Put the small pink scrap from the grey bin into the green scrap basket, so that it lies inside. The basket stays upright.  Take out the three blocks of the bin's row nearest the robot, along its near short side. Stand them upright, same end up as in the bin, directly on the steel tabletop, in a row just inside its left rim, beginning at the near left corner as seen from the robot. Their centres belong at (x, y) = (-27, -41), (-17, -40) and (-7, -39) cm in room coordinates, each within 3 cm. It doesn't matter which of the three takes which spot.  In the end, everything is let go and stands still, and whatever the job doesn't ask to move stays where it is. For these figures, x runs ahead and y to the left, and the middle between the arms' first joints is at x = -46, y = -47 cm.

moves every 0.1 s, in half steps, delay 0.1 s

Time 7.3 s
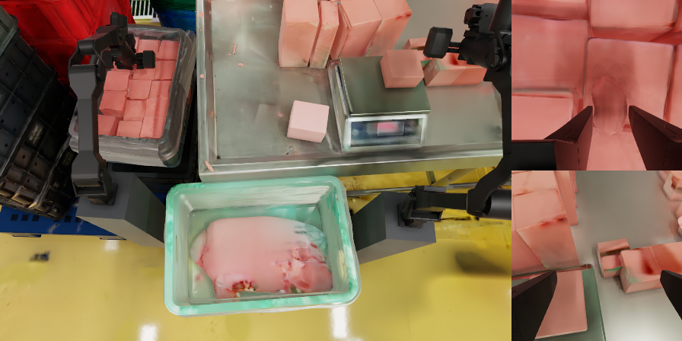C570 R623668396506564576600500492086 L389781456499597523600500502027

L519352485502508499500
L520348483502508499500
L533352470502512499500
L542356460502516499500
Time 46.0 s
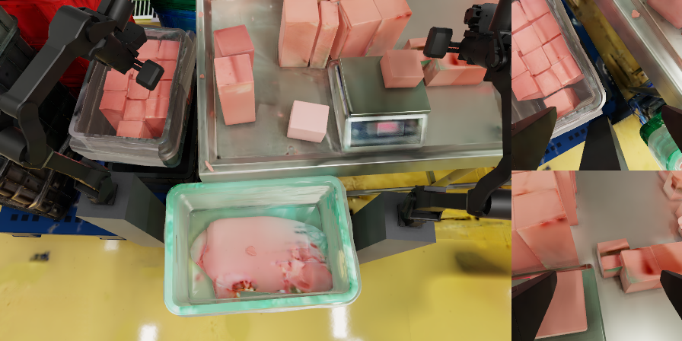C570 R623668396506564576600500492086 L428695384513596526589501454086

L415622510483464511500
L420626509483470511500
L424630508483472511500
L425628510483472511500
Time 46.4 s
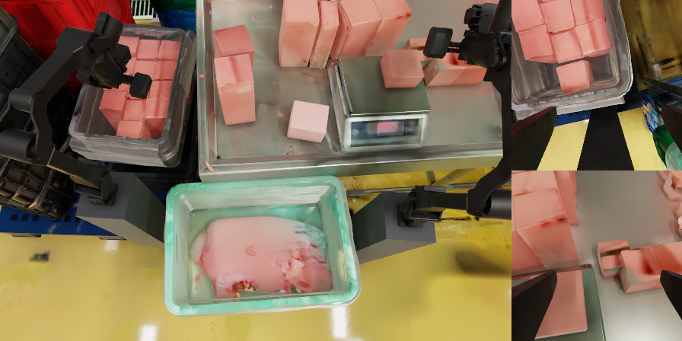C570 R623668396506564576600500492086 L410719386499599516597504477086

L427628509483474511500
L431628508482476510500
L444628507485480507500
L454628504488484505500
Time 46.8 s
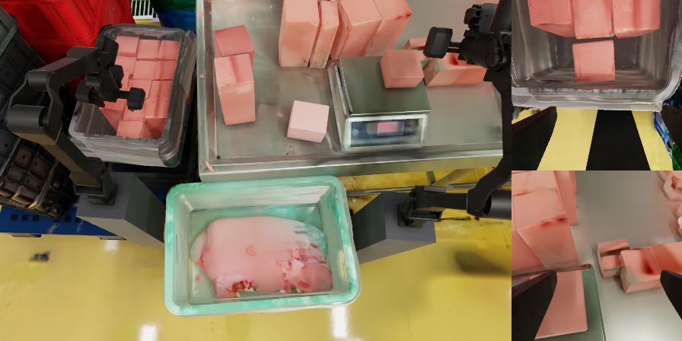C570 R623668396506564576600500492086 L396745387490599503599510493086

L471622503493490504500
L483618501497494503500
L493604501
L497594500
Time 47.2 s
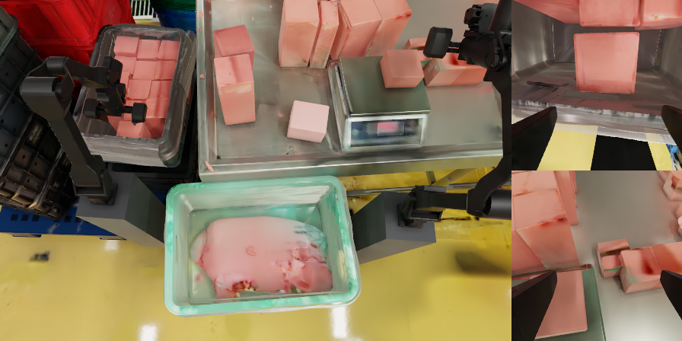C570 R623668396506564576600500492086 L391768387488599498599512499086

L500564500
L500540500
L500516500
L500506497
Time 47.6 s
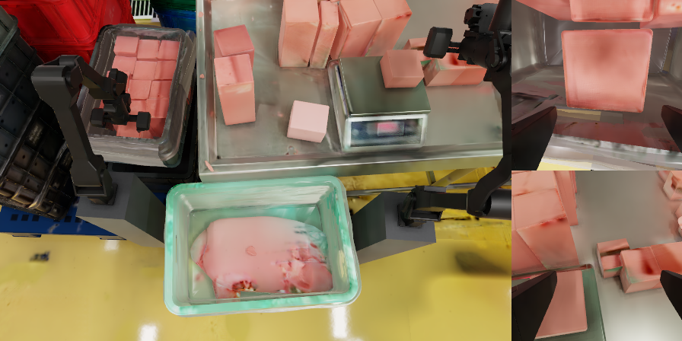C570 R623668396506564576600500492086 L391780386488599498599512500086

hold
hold
L500510503490500500500
L499520508479500499500
L499522514474502500500
